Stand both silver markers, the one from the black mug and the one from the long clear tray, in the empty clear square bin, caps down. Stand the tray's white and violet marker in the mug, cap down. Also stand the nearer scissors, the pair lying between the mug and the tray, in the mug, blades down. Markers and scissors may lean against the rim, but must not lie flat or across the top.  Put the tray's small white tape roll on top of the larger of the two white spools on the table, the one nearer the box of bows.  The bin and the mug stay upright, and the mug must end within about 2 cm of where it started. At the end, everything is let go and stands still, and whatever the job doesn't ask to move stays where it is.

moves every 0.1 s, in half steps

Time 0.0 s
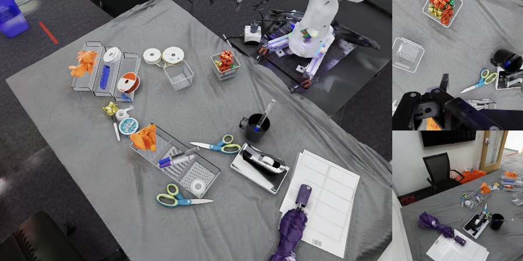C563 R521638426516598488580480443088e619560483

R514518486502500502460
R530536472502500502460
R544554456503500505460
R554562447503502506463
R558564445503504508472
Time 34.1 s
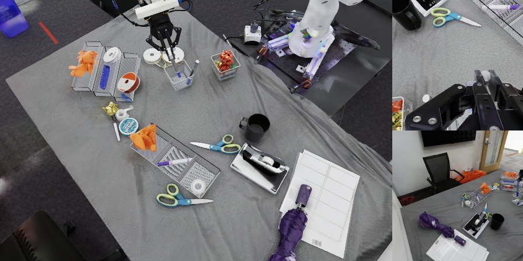C563 R477684416529576442405516473013e567583459

R493570489499498508490
R493560489499498510490
R491550489499498510490
R491544489499500510490
R493542491499500508490
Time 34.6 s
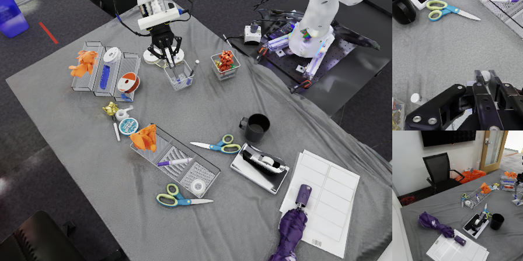C563 R477692415529576442405515472013e564586457

R493540491499500508490
R495540493499498508490
R495538493499498510490
R493538493499498510490
R493534493499500508490
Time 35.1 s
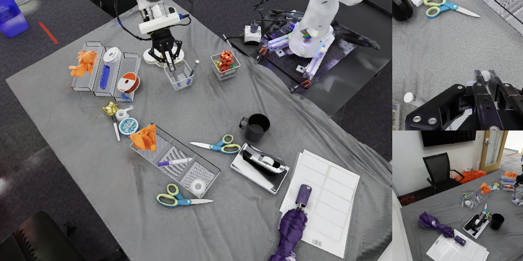C563 R476696415529576442405514472013e563588457

R495528493499500508490
R495524493499500508490
R495520493499500508490
R497518494499500508490
R497516494499498508490
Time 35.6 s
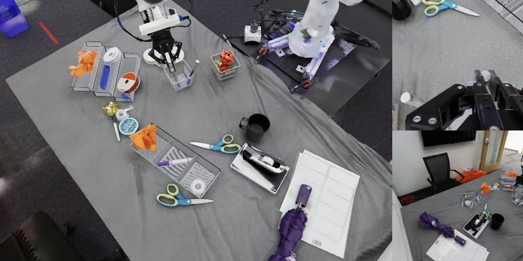C563 R476697415528576442405514472013e563588456

R497516494499498508490
R499514496
R500510498
R500506498
hold
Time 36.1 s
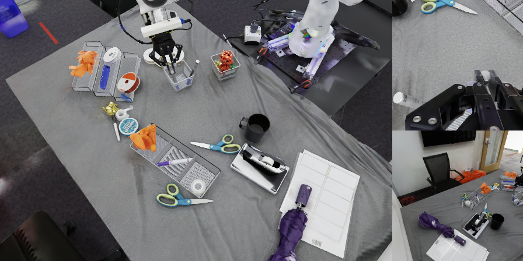C563 R476700414526577442405511471013e563588456

hold
hold
hold
R500498500500500500525
R500496500500500500525
R500496500500500500525
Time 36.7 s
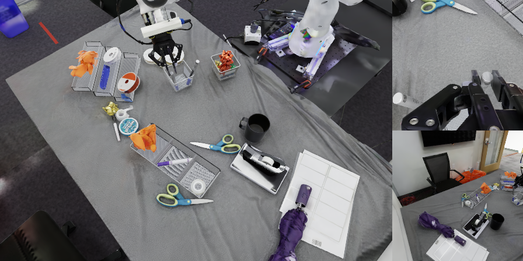C563 R476700414526577441405511471026e563588456

R500496500500500500516
R500496502500500500507
R498496502
hold
hold
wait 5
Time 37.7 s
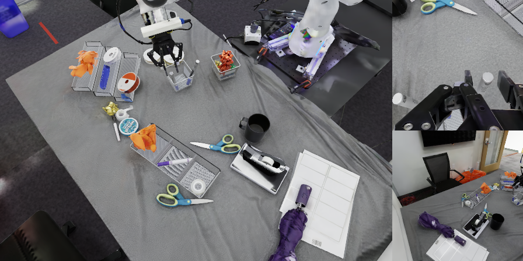C563 R476699414526577441405510471038e563588456

hold
hold
R496488512
R493476521
R497458524504492503500
R505442523507484507500
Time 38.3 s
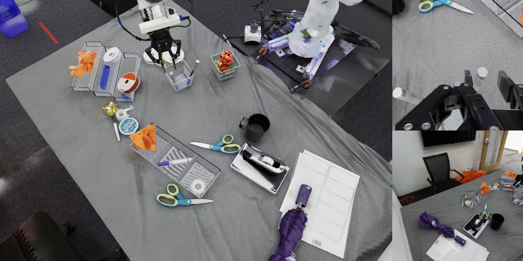C563 R474696416524578442405508471038e564587456

R527464496512474514500
R547492466518468519500
R557518451518468517500
R565540440520468519500
R567550440521468521500
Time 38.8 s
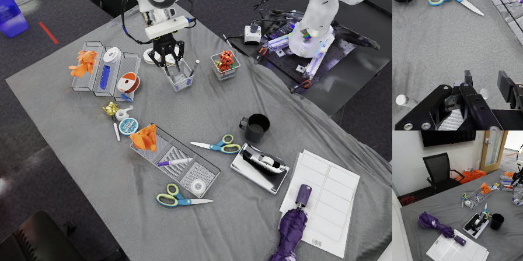C563 R479694408525584452410502456038e569584453

R559546451519470521500
R561542450519470523500
R561538450519468523500
R559532455517470521500
R561534452517468523500
